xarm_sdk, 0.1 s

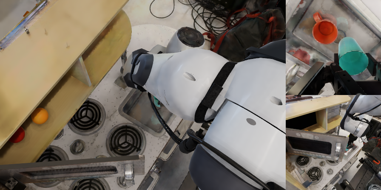R 548 -169 51, 11 9 -99, -66 75 -1, 49. Camera 363 206 970, 23 -34 -91, -82 -57 0
arm.set_servo_cartesian([548.4, -169.0, 51.0, -179.7, 7.8, -138.8])
arm.set_gripper_position(475)

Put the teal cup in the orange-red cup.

arm.set_servo_cartesian([559.9, -198.7, 49.8, -179.8, 7.9, -138.8])
arm.set_gripper_position(83)
